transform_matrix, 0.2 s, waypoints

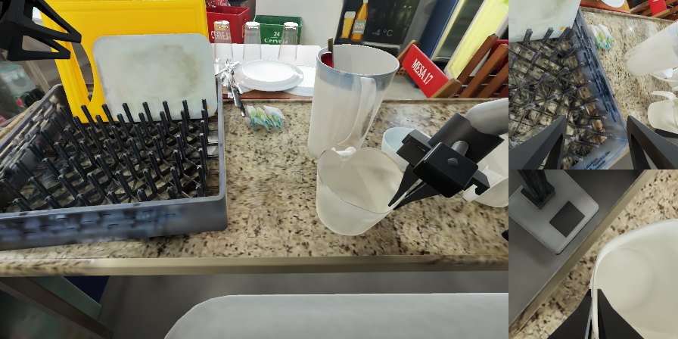R 288 -153 154, -13 41 -91, 73 66 19, 4. L 486 351 304, 46 -65 -61, -30 -76 58, 50. Base. Camera 63 60 447, 71 -1 -71, -1 -100 1
right matrix: -0.676 0.726 -0.129 0.288 0.632 0.661 0.405 -0.153 0.379 0.193 -0.905 0.154; gripper: 0.004
left matrix: 0.834 -0.296 0.465 0.486 0.089 -0.759 -0.645 0.351 0.544 0.580 -0.607 0.304; gripper: 0.050
base: 0.000 0.000 0.000

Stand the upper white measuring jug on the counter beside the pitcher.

right matrix: -0.652 0.750 -0.111 0.304 0.662 0.634 0.399 -0.137 0.370 0.187 -0.910 0.148; gripper: 0.000
left matrix: 0.835 -0.296 0.465 0.486 0.090 -0.759 -0.645 0.351 0.544 0.580 -0.606 0.304; gripper: 0.052
